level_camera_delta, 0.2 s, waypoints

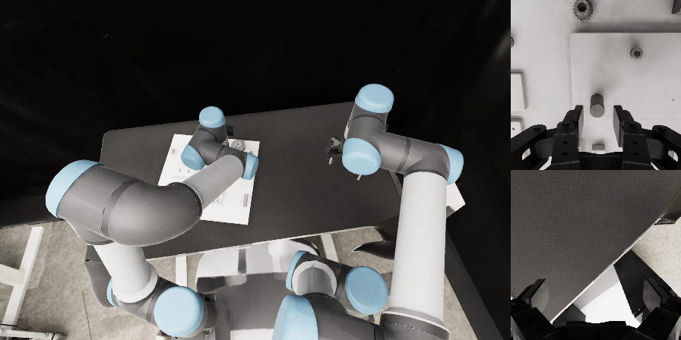R 251 779 469, 1 100 -1, 80 -1 -60, 85. L -146 999 618, 0 100 0, 99 0 -13, 29. Camera 1085, -2 86 51, 100 2 0

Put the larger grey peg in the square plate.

L500502501500500500499
